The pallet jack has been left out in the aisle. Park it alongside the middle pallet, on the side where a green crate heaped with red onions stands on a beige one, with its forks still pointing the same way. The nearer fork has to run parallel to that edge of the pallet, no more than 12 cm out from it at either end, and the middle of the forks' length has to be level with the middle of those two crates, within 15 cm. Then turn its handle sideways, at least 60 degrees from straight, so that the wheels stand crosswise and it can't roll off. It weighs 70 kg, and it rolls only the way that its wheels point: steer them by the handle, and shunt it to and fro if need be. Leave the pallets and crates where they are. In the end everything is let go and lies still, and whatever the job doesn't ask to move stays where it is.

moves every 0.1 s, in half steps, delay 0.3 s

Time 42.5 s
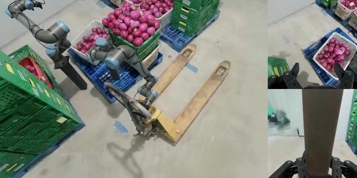C563 R459836336440519422421504562054 L221742615495587550599500511087

R513500511
R513502511
R513502511
R513500509
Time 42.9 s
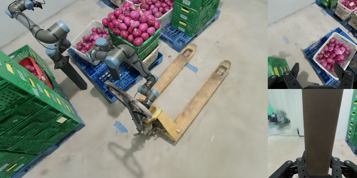C563 R460836338440519422421504562054 L221742615495587550599500511087

R513500511
R513500511
R513502511
R513500511
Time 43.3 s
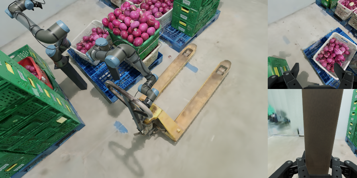C563 R461836339440519422421504562054 L221742615495587550599500511087

R513500511
R511502511
R511502509
R511500509
